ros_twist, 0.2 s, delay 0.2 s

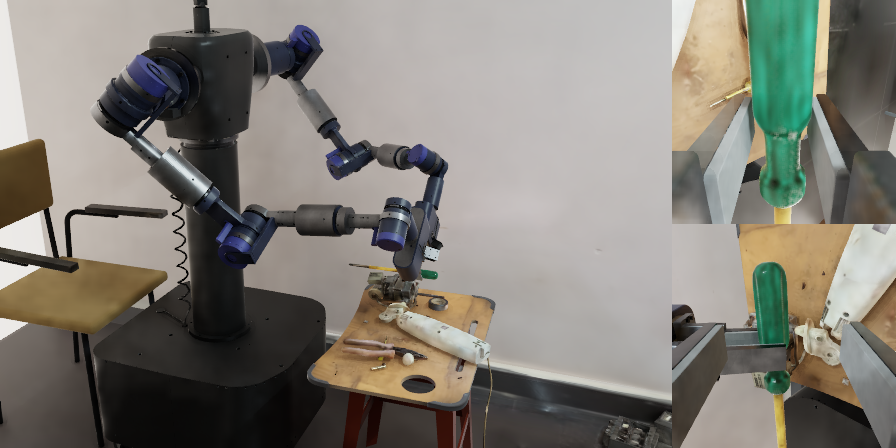R 586 -83 233, 3 69 -73, -3 -72 -69, 52. L 556 -23 190, -2 -69 -73, -3 -73 69, 23. Camera 947 -1673 937, -33 88 -34, 94 35 0

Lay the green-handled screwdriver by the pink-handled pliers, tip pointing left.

right_twist: {linear: {x: -0.004, y: -0.001, z: -0.007}, angular: {x: 0.00, y: 0.00, z: 0.00}}
right_gripper: {position: 0.051}
left_twist: {linear: {x: -0.002, y: -0.002, z: 0.001}, angular: {x: 0.00, y: 0.00, z: 0.00}}
left_gripper: {position: 0.010}
